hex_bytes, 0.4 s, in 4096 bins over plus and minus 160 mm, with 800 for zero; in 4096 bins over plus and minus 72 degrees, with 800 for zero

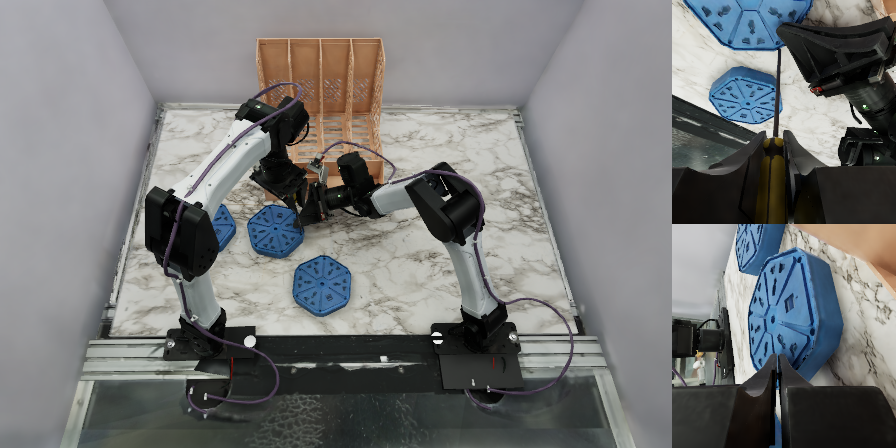R -66 923 515, -95 31 -9, 23 84 48, 0. L -66 782 481, 6 100 1, 64 -5 77, 17. Camera 967, 3 88 48, 100 -3 0

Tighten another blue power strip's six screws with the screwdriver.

800800800800800800FFF8028088548247FC808FEA
